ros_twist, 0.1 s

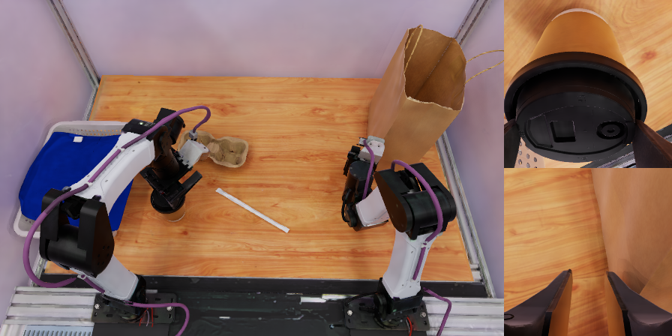R 428 -289 57, 94 -31 -15, -31 -95 1, 25. L 263 244 109, 7 -7 -99, -68 -73 0, 73. Camera -162 11 959, 51 2 -86, 2 -100 0

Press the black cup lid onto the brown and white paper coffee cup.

right_twist: {linear: {x: 0.020, y: 0.078, z: 0.066}, angular: {x: 0.00, y: 0.00, z: 0.00}}
right_gripper: {position: 0.026}
left_twist: {linear: {x: 0.000, y: 0.000, z: 0.000}, angular: {x: 0.00, y: 0.00, z: 0.00}}
left_gripper: {position: 0.086}
